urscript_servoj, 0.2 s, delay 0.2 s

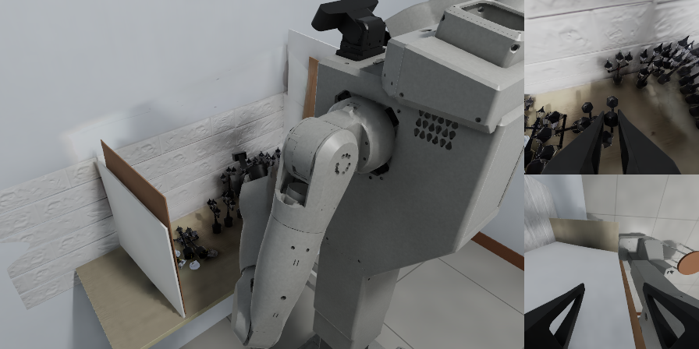R joints -14 -131 16 146 130 31 -52, 273 -315 409, 0 2 -100, -100 1 0, 90. L joints -3 22 -32 -122 46 52 -45, 486 53 151, 73 -15 -67, -23 -97 -2, 21. Camera -420 715 965, 63 -53 -56, -65 -76 0
servoj([-0.2370, -2.2928, 0.2763, 2.5427, 2.2744, 0.5329, -0.9001]) # right
rq_move(1) # right
servoj([-0.0486, 0.3910, -0.5657, -2.1298, 0.7977, 0.9037, -0.7819]) # left
rq_move(197) # left

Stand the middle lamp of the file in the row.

rq_move(2) # right
servoj([-0.1058, 0.2667, -0.5357, -2.1107, 0.7666, 0.8513, -0.9333]) # left
rq_move(234) # left
